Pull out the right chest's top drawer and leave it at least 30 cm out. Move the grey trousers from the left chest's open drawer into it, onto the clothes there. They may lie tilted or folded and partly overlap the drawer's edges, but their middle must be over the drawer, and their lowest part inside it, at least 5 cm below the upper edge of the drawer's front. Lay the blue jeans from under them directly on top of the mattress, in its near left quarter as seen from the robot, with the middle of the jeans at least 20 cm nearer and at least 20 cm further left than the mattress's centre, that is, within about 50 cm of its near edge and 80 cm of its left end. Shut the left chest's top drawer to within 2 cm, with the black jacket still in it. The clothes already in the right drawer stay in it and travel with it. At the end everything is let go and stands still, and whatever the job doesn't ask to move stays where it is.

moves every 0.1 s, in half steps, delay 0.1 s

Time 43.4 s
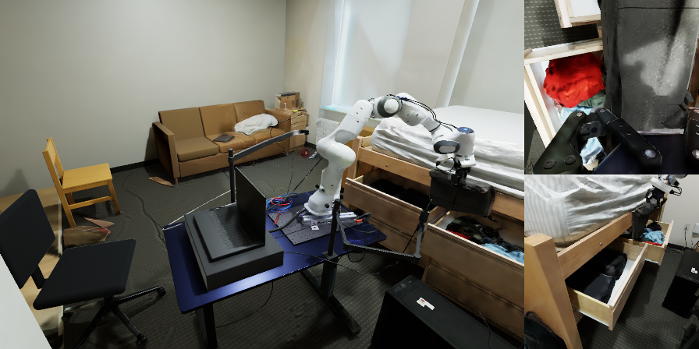C526 R783676581531594516582465546068e655570592

R582516439504500500490
R582518439
R584520438503498498490
R585522439
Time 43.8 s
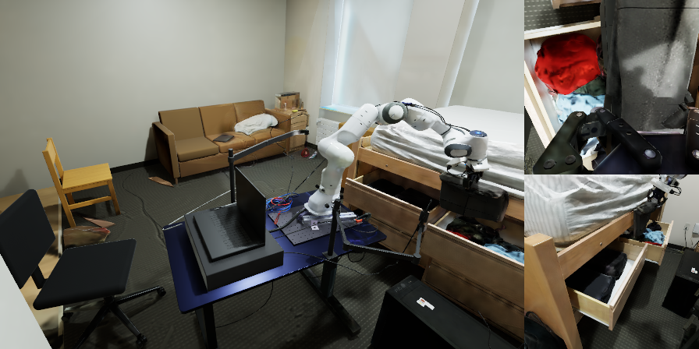C526 R793677571531594516582465544068e662578588

R579540445504498500490
R573556451
R568566459503496501490
R553582475502494503490
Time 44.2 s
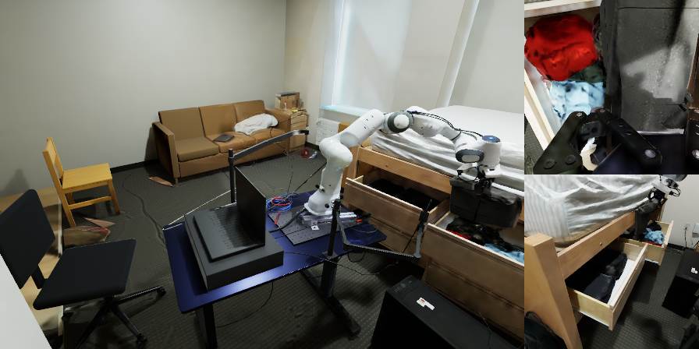C526 R802682560532594515583465543068e669589582

R540594490500494504490
R526600501500494507490
R515604502498492508490
R503602501498492508490
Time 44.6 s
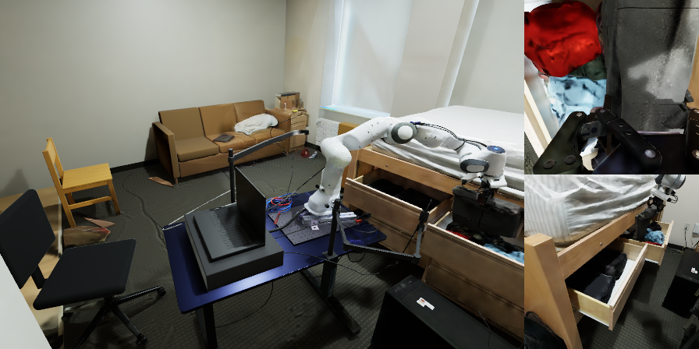C526 R805697556529595515583468545068e675603578

R494598494498492508490
R484598489496492509490
R478602483497490511490
R474602481495488510490
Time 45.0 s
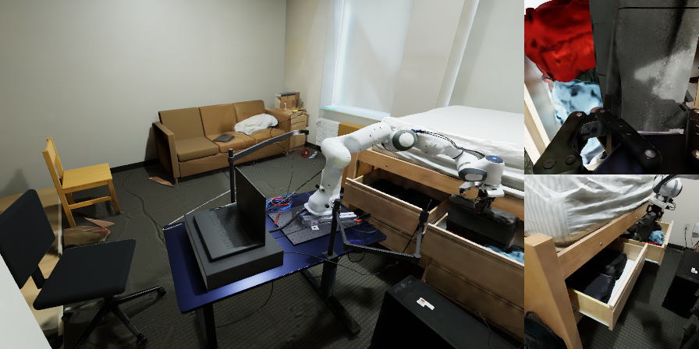C526 R804708555525596514584471546068e676611577

R473604479495486510490
R472600477494486509490
R475590478495486508490
R480572482496488505490
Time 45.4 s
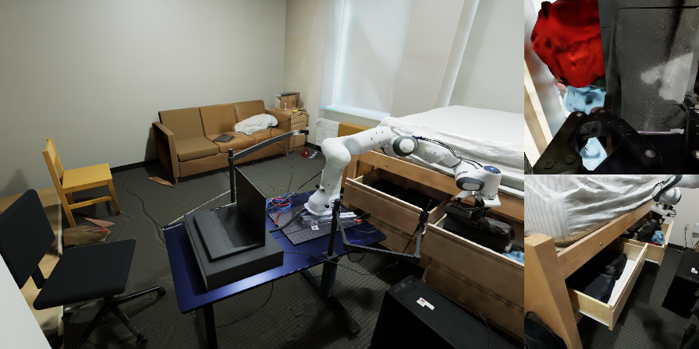C526 R798724551519597513583477550068e677618575

R485560483495490503490
R487552487497490502490
R488546488496490500490
R490544487496490500490
